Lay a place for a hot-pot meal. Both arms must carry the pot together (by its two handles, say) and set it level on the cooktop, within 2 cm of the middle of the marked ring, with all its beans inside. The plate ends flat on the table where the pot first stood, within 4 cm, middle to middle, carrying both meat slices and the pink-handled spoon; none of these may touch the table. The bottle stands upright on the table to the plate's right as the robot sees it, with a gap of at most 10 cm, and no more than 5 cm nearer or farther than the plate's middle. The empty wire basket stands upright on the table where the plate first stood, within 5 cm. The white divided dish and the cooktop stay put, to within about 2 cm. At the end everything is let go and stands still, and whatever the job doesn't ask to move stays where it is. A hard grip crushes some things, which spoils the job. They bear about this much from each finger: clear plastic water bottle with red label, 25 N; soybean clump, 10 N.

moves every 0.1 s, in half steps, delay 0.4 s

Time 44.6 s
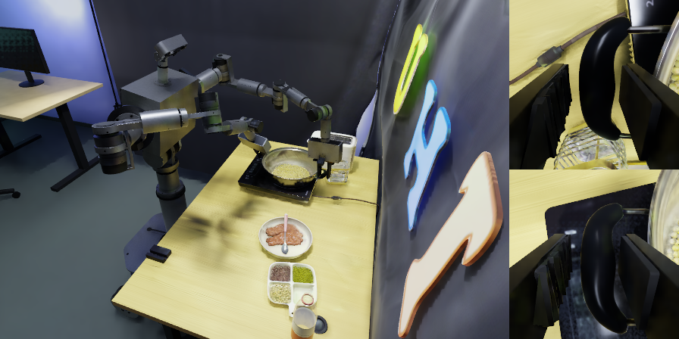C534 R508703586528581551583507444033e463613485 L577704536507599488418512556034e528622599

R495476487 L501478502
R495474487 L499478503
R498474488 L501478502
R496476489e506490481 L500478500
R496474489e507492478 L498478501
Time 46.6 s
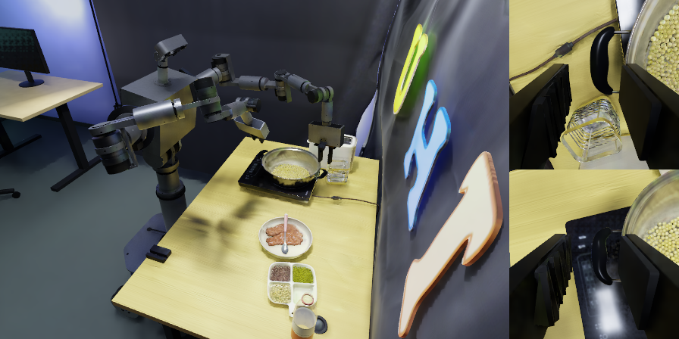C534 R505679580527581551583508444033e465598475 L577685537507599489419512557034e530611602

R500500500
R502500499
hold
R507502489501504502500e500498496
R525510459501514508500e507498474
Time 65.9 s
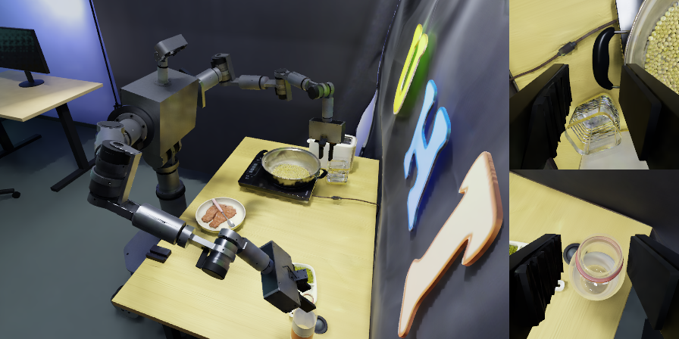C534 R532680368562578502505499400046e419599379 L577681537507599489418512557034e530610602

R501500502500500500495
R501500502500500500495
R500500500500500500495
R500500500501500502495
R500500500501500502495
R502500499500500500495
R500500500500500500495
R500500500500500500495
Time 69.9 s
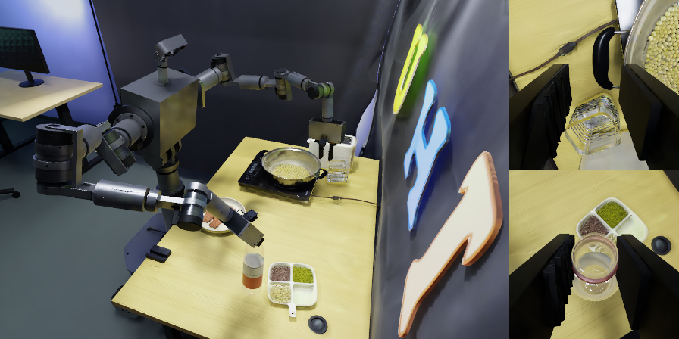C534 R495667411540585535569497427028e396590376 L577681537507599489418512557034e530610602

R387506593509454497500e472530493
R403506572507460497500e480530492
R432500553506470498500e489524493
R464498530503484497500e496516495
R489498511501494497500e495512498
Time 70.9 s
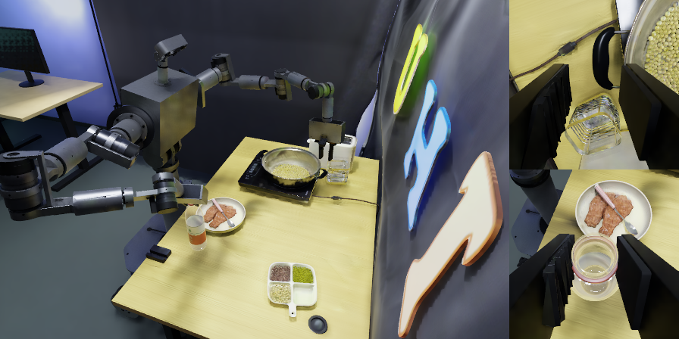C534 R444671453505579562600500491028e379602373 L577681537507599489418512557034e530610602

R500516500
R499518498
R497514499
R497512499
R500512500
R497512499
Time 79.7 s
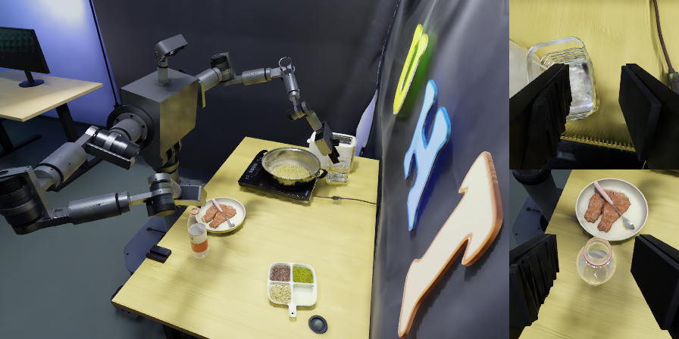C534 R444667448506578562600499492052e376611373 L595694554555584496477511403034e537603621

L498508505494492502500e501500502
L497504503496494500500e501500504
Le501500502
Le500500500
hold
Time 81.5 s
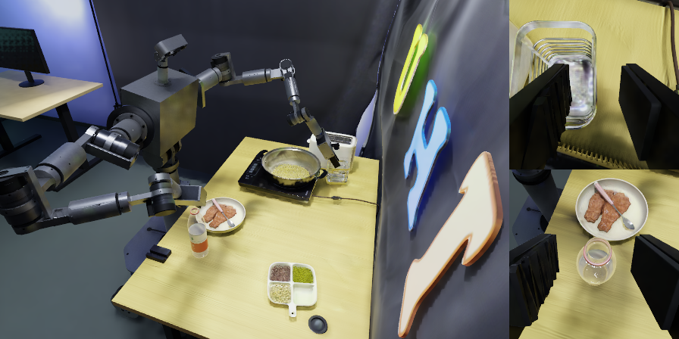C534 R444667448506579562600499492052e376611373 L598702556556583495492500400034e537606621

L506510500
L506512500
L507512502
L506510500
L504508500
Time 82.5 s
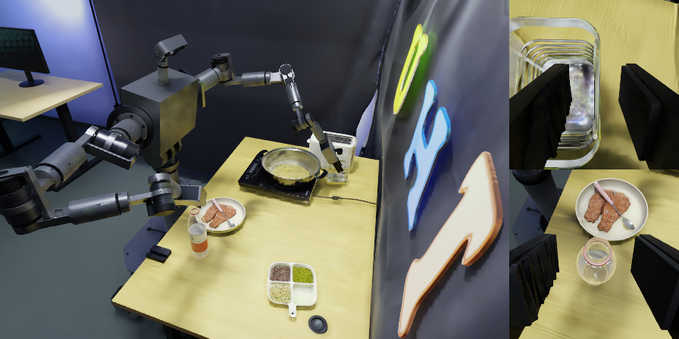C534 R444667448506579562600499492052e376611373 L602708557555583496493500400034e537611618

L504504500
L503504501
L502504499
L502504499
L502504499
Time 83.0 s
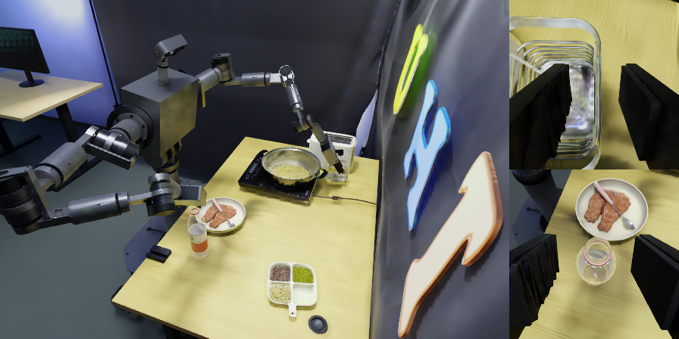C534 R444667448506579562600499492052e376611373 L603710557555583496493500400034e537612617

L503506501
L503506501
L502504499
L502504499
L502504499
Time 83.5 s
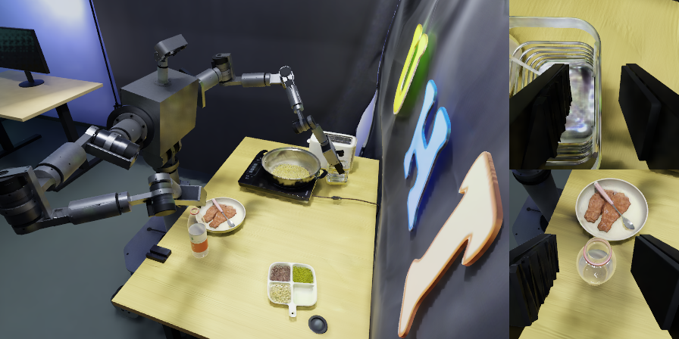C534 R444667448506579562600499492052e376611373 L604711556555583496493500400034e537613617

hold
hold
hold
hold
hold
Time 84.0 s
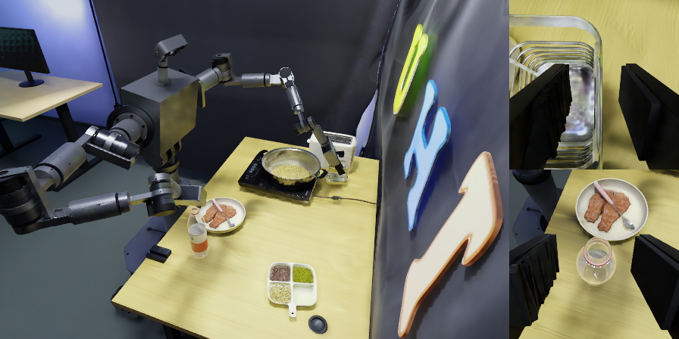C534 R444667448506579562600499492052e376611373 L605712556555583496493500400034e537614616

L501500502500500500493
L500500500500500500493
L500502500500500500485
L500502500500500500485
L500500500500500500488
L500500500500500500490
L500500500500500500494
hold
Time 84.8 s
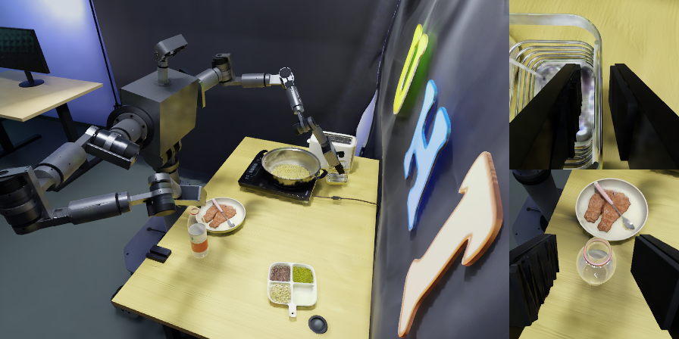C534 R444667448506579562600499492052e376611373 L605712556555583496493500400017e537614616

hold
hold
hold
L500492500
L500482500
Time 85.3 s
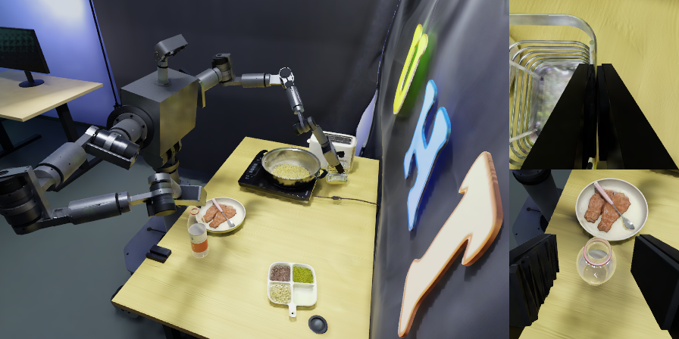C534 R444667448506579562600499492052e376611373 L605712556555583496493500400002e537613616

L503476501
L502472499
L501472497
L499486498
hold
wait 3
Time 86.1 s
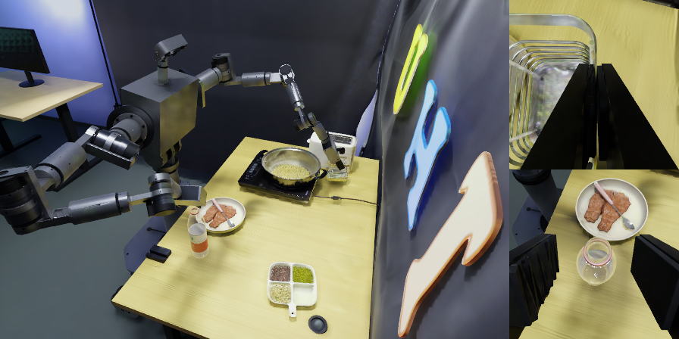C534 R444667448506579562600499492052e376611373 L604707556555583496493501400002e537611617

L504490488499502498499e499500496
L512464459500508494499e494502485
L519434425498514490499e490504467
L519414401498518490499e483506455
L514408399499518492499e480508448
L503414405500518496499e476508447
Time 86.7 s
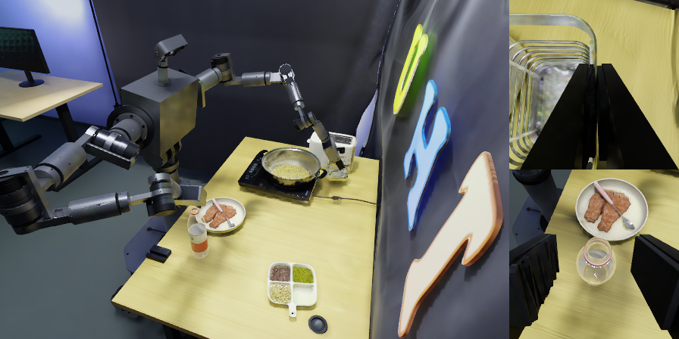C534 R444667448506579562600499492052e376611373 L605705555556583496491501400002e536611616

L492428422502516499499e475510450
L486448439501512502499e478510457
L485468459500510504499e482508468
L489484476500506504499e489504481
L494496489e495502491
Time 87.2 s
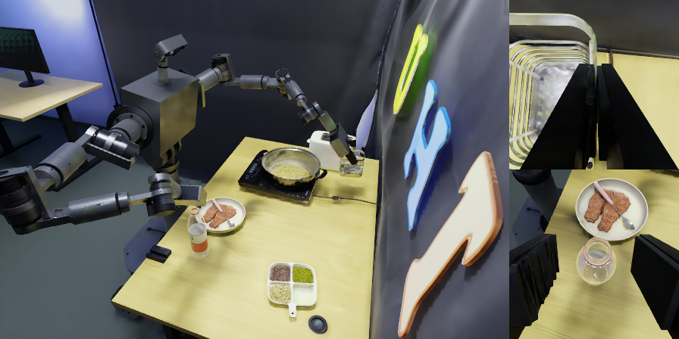C534 R444667448506579562600499492052e376611373 L609682531560579487475503403002e532612605

hold
hold
hold
hold
hold
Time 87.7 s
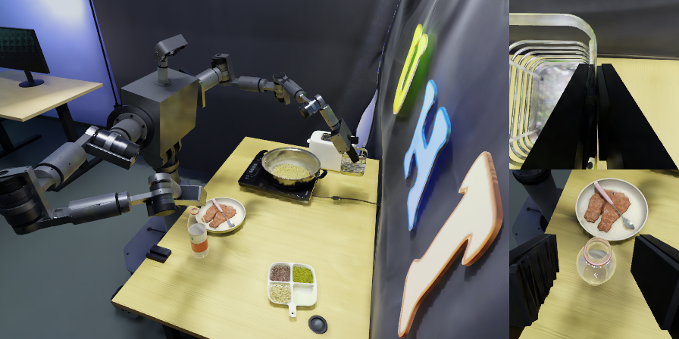C534 R444667448506579562600499492052e376611373 L607675523558580483469502405002e528613599

hold
L484508480502506499499e495502491
L439532429503526503499e481506471
L382558371505548507499e464510449
L326576336505564509499e446516430
L286586328505574507499e433518423
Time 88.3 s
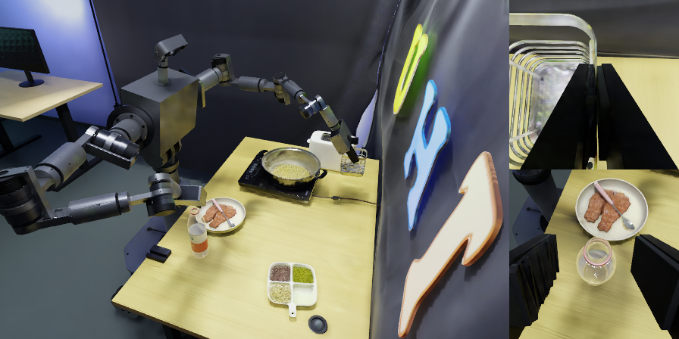C534 R444667448506579562600499492052e376611373 L606676523557580483469503405002e527614597

L262588337502574506499e422520422
L263578362500570504499e418522428
L286564396499560503499e425520442
L329548429498544501499e438516459
L396528462498526501499e462508478
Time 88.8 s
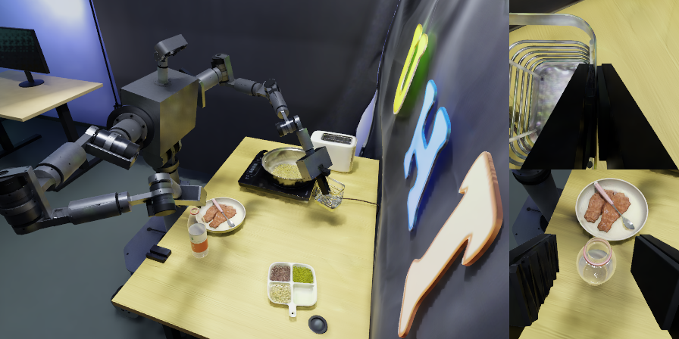C534 R444667448506579562600499492052e376611373 L564694484537584459424502435002e516617583

L462510489500510500499e486502492
L495500498
hold
hold
hold
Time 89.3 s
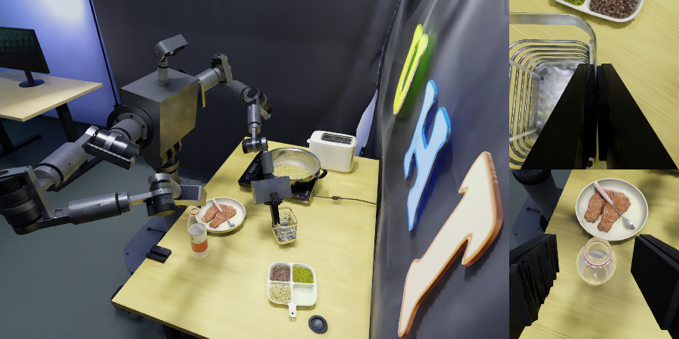C534 R444667448506579562600499492052e376611373 L519708463514584447404500473002e500622570

hold
L500504500
L500508500
L500510500
L500508500
L501508502
L501506502
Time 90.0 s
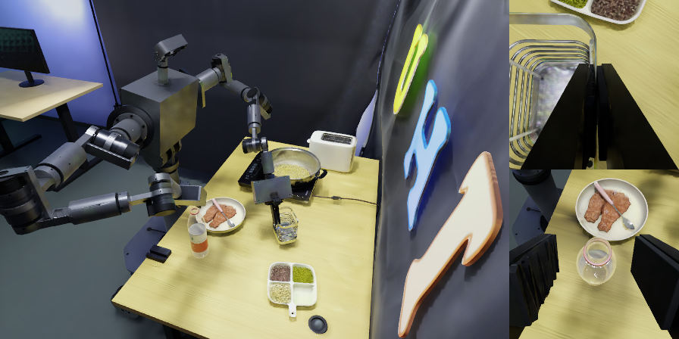C534 R444667448506579562600499492052e376611373 L520707463515583447404501473002e500622570

L500506500
L500506500
L500506500
L500504500
L500506500
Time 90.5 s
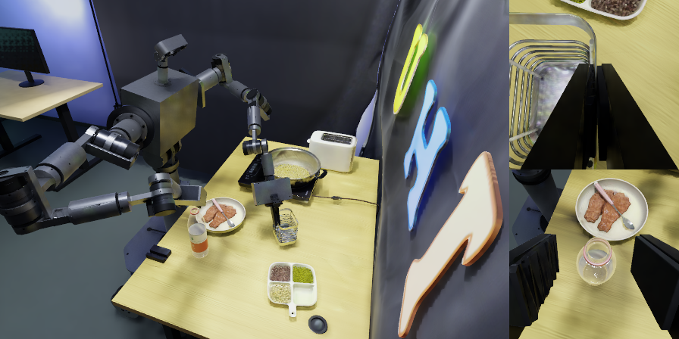C534 R444667448506579562600499492052e376611373 L520710463515583447404500473002e499623570

L500506500
L500504500
L500504500
L500506500
L500506500
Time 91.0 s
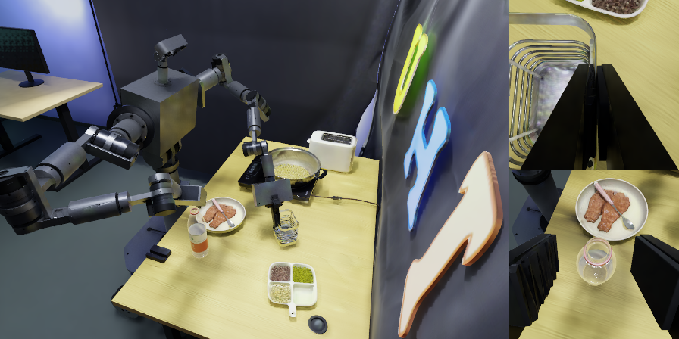C534 R444667448506579562600499492052e376611373 L520711463515583447404501473002e499625570

L500504500
L500504500
hold
hold
hold
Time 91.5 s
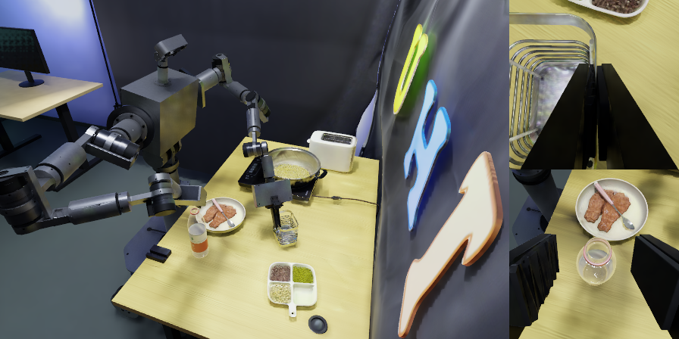C534 R444667448506579562600499492052e376611373 L520712463515583447404501473002e498626570

hold
L500500500500500500535
L500500500500500500535
L500500500500500500514
hold
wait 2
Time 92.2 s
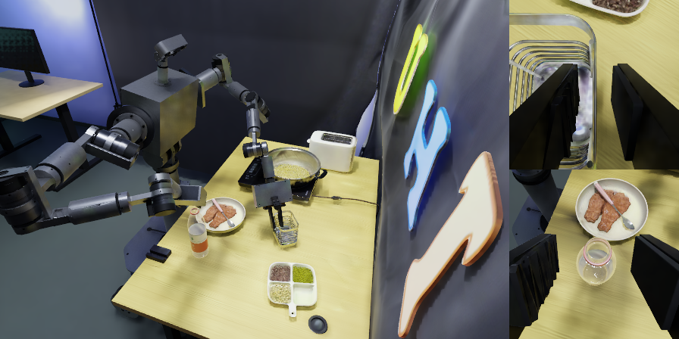C534 R444667448506579562600499492052e376611373 L520712463515583447404501473030e498626570

L498490507
L496480512
L495476515
L498482511
L500480506
L501474504
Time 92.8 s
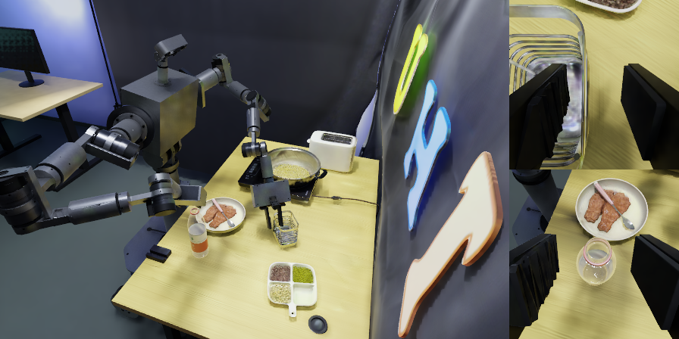C534 R444667448506579562600499492052e376611373 L518712464514584447403500474037e499624570

L500472504
L498472505
L500472504
L500472506
L500478504
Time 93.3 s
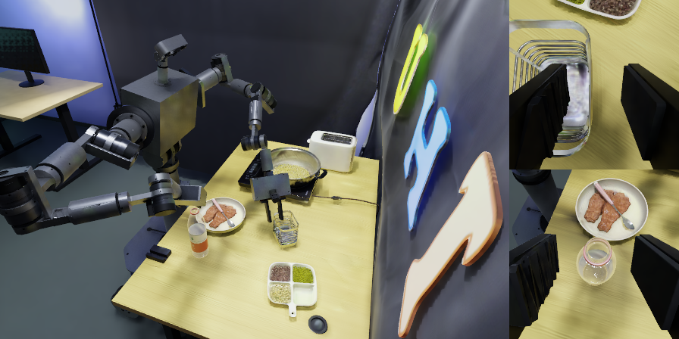C534 R444667448506579562600499492052e376611373 L518705466515583447403500474037e504616573

L501490502
hold
hold
hold
hold
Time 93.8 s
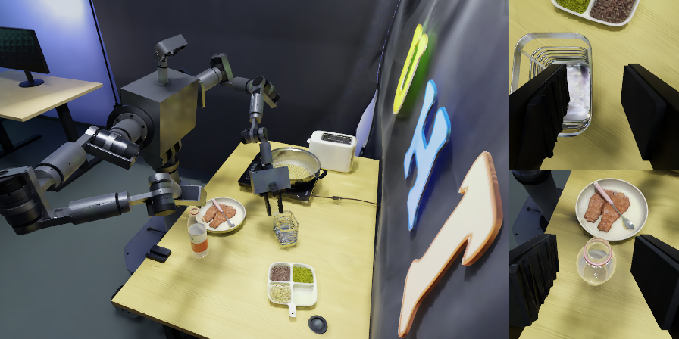C534 R444667448506579562600499492052e376611373 L518699467515583447403501474037e506610574

hold
hold
hold
hold
hold
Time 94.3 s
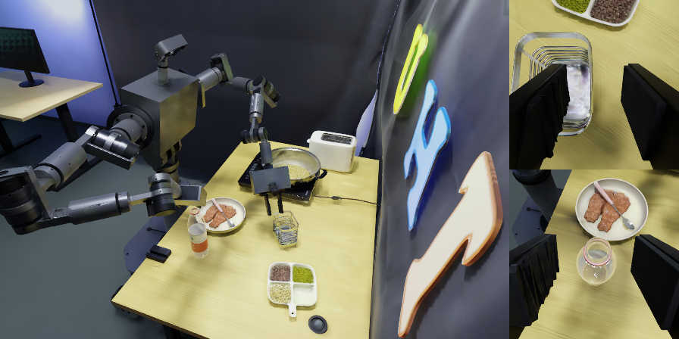C534 R444667448506579562600499492052e376611373 L518699467515583447404501474037e506610574

hold
hold
hold
hold
hold
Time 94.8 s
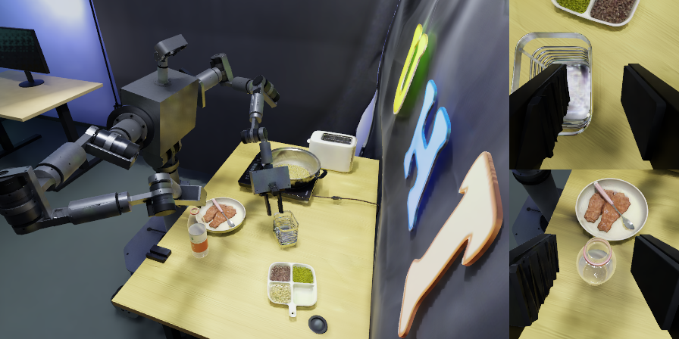C534 R444667448506579562600499492052e376611373 L518699467515583447404501474037e506610574

done
